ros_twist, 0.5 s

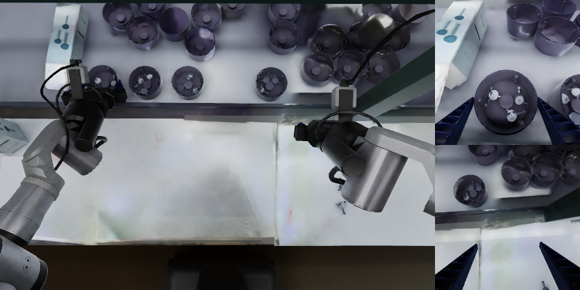R 467 -254 132, 50 -2 -87, -4 -100 0, 98. L 613 328 26, 79 5 -62, 5 -100 -1, 97. Camera 302 -2 859, 16 0 -99, 0 -100 0

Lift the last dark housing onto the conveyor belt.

right_twist: {linear: {x: 0.000, y: 0.000, z: 0.000}, angular: {x: 0.00, y: 0.00, z: 0.00}}
right_gripper: {position: 0.098}
left_twist: {linear: {x: -0.141, y: 0.000, z: 0.189}, angular: {x: 0.00, y: 0.00, z: 0.00}}
left_gripper: {position: 0.098}
